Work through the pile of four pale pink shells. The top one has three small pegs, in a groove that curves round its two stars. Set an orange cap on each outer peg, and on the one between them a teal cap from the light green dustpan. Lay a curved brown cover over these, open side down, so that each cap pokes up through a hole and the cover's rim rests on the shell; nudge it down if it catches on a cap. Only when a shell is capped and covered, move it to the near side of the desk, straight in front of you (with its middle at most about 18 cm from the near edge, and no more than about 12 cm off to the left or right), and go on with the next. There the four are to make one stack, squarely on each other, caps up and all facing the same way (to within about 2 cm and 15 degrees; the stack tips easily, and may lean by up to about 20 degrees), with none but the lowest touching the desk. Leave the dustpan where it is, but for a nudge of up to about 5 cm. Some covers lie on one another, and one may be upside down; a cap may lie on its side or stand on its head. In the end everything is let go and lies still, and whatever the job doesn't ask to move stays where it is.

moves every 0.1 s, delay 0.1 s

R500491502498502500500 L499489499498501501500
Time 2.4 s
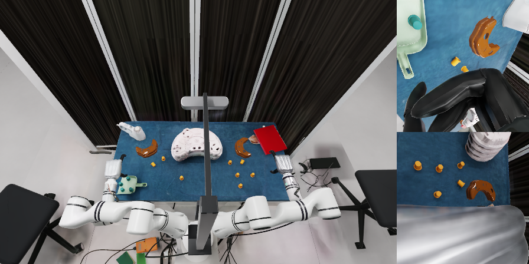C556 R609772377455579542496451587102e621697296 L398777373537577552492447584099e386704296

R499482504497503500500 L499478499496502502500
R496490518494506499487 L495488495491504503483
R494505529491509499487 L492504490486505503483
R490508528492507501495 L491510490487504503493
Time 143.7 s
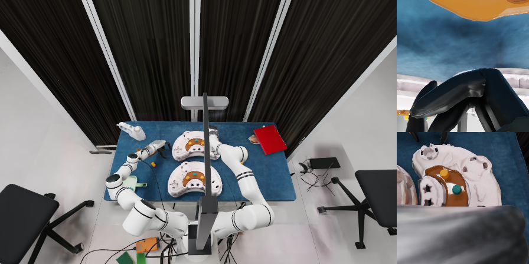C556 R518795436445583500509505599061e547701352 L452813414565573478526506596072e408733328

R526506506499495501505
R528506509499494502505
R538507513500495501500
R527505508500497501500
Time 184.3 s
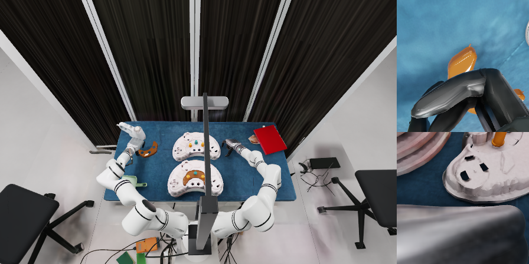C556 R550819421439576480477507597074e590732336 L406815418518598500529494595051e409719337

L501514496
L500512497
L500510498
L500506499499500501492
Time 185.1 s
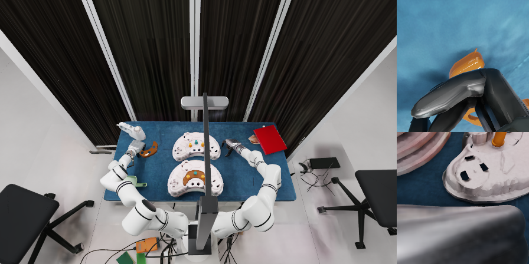C556 R550819421439576480477507597074e590732336 L406820417518598499529496596037e410724336

L500501499500500500484
L500489500500498500484
L500477500500497500490
L507462493499491498490
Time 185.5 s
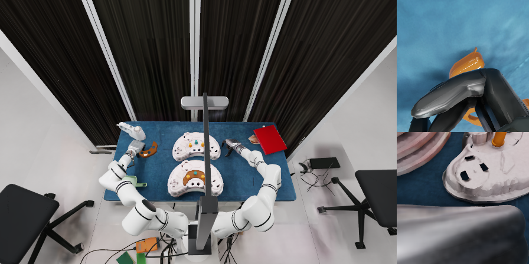C556 R550819421439576480477507597074e590732336 L406816416518598499527496596037e409717336

L513455484497486498490
L524469474495484494490
L526486471495486494490
L522498471495488496490
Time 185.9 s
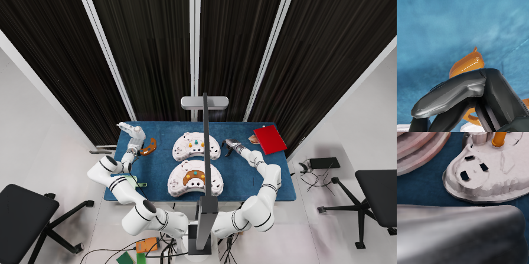C556 R550819421439576480477507597074e590732336 L411804410520598499509499600037e406700337

L520498472496489497490
L521498471495488497490
L519500472495489498490
L520499473496489498490
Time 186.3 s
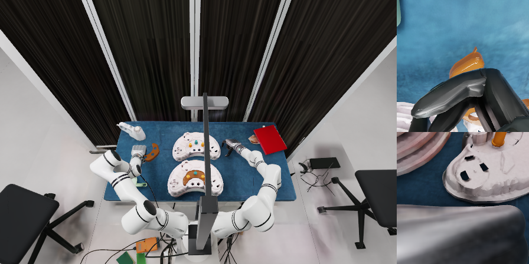C556 R550819421439576480477507597074e590732336 L419804397525597496489507599038e412694341

L521500471495488498490
L521501472495489498490
L521500473497488499490
L520500470498486500490
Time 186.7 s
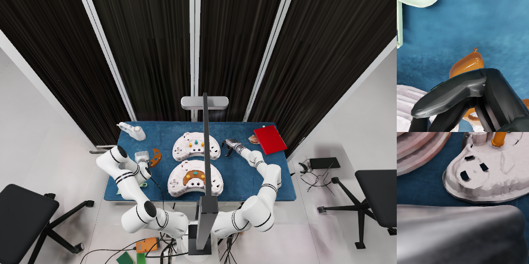C556 R550819421439576480477507597074e590732336 L426804385528596495471513595038e418694345

L518500475498489500490
L515500476500488502490
L512500474502484504490
L514502469502483505490
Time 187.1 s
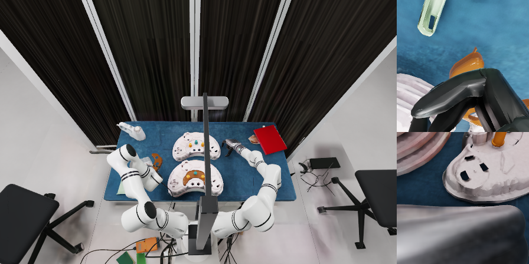C556 R550819421439576480477507597074e590732336 L430804376526596501453512588038e425698349

L513501471502483506490
L513501472502483506490
L513501474503483506490
L511502474503485506490
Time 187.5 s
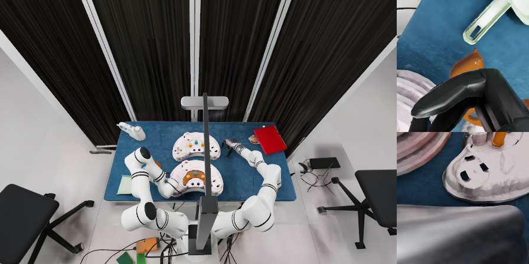C556 R550819421439576480477507597074e590732336 L434804365517598510431504572038e438711352

L510502476503486505490
L508506481501488504490
L506510486501490503490e527508499
L504511492501493502490e526501500
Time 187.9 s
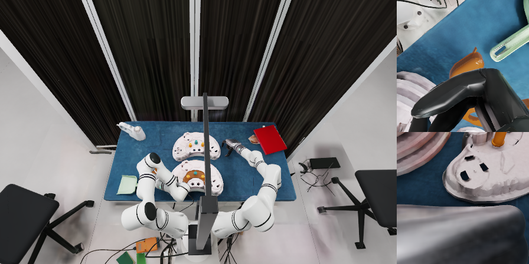C556 R550819421439576480477507597074e590732336 L437805356508598516418497557038e447721352

L503510496500497502490
L501509497501497501490
L500510497500497501490
L500510497e511501499
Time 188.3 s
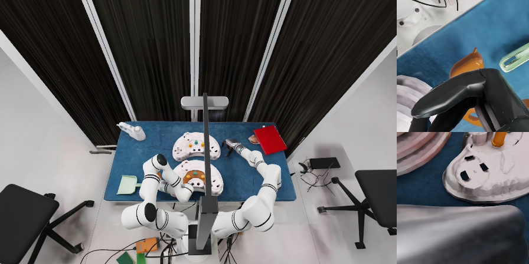C556 R550819421439576480477507597074e590732336 L438810354505598518414495551038e455723351

L500510498500498500490e512500499
L500509500
L500509499500498501490
L500510499
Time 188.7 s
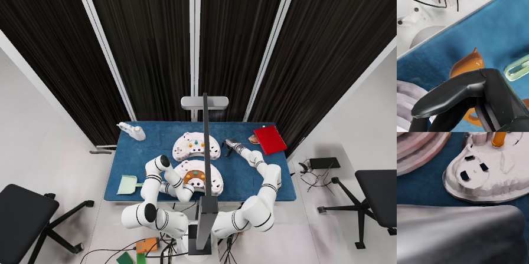C556 R550819421439576480477507597074e590732336 L439814354504598518413495549038e457724350

L500510499
L499506499
L499506499500499500490
L499507499
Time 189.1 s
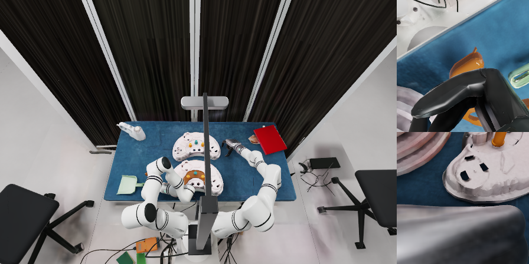C556 R550819421439576480477507597074e590732336 L439817353504598518412494548038e458727349

L500506499
L499506499499499500490
L499507500
L499505500
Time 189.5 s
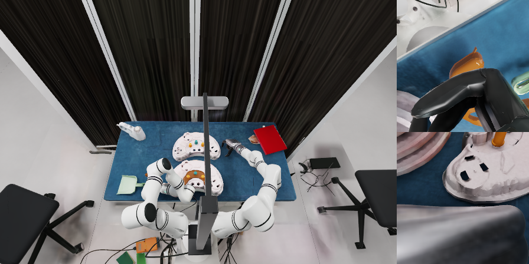C556 R550819421439576480477507597074e590732336 L439819353504598518412495547038e458728349

L500503500
L500502500
L500501499500500500525
L499500499500500501525
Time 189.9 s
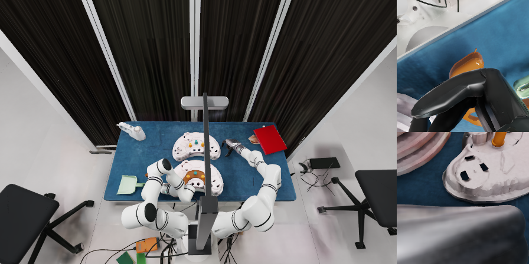C556 R550819421439576480477507597074e590732336 L439820353504598518412495546038e459728348

L499500499500500501513e505497500
L499500500500500500505e504497501
hold
hold
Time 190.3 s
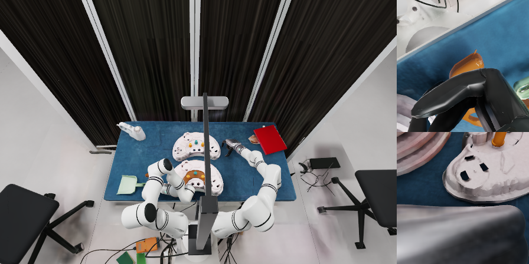C556 R550819421439576480477507597074e590732336 L439820353504598518412495547049e459728348

hold
hold
hold
hold
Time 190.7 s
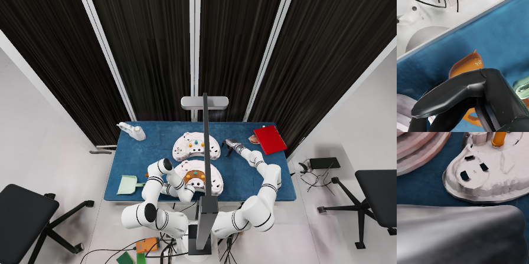C556 R550819421439576480477507597074e590732336 L438820353503598518412495546049e459727349

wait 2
L501489501500503499500
L501478502500506499500
L504480512499512497505
L507487521499517495505
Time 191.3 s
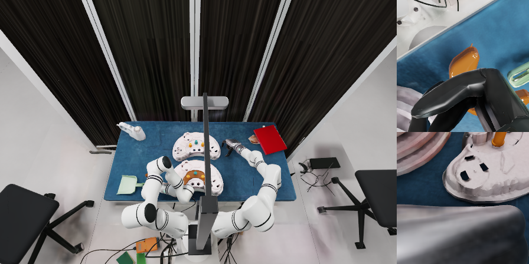C556 R550819421439576480477507597074e590732336 L439815354506598518415496552049e458724350

L507492525499520495506
L507494524499520496505
L507494524499519495505
L506494524499519495505
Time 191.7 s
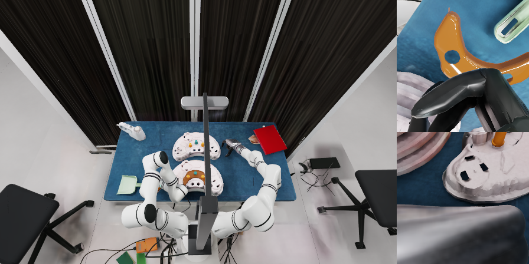C556 R550819421439576480477507597074e590732336 L443812364518597513432503573051e455715353

L505494523499519495506
L505495522499519495505
L504495523499518496505e476481501
L504495523499518496505e474481499
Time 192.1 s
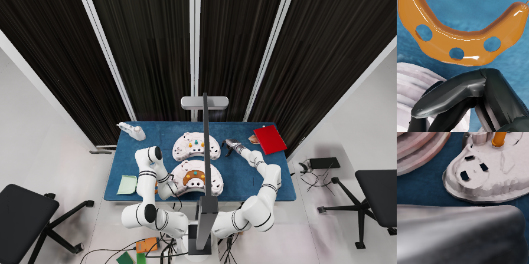C556 R550819421439576480477507597074e590732336 L447810375529596504459508591053e447706354

L504495524500518495506
L503495524499518495506
L502495522499518496506
L501495522500518496505
